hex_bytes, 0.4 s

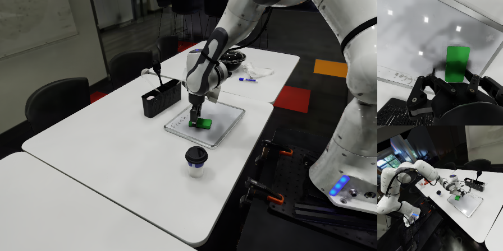R 33 639 916, 0 100 1, -24 1 -97, 87. Camera 663, 0 59 81, 100 1 0

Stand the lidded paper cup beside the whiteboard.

8037FD805800800800010
